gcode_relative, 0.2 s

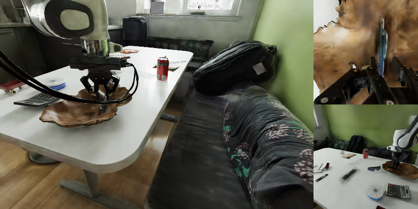R 533 -21 37, -3 0 -100, -74 68 2, 32. Camera 267 -510 327, 66 55 -51, 65 -76 4

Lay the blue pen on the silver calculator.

G91 G1 X-1.0 Y0.3 Z-2.4 A0.0 B0.0 C0.0 S32.0
